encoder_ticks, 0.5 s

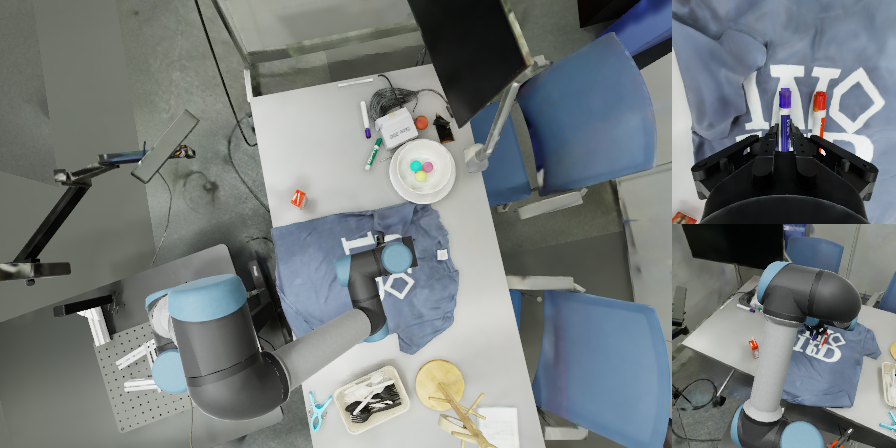R joints -185 -54 102 -138 -90 4, 621 78 28, 0 0 -100, -16 -99 0, 17. Camera 492 162 1084, 2 6 -100, 94 -35 0
-59,1435,3209,477,1022,2091,17

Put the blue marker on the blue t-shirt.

-59,1436,3208,477,1024,2091,48
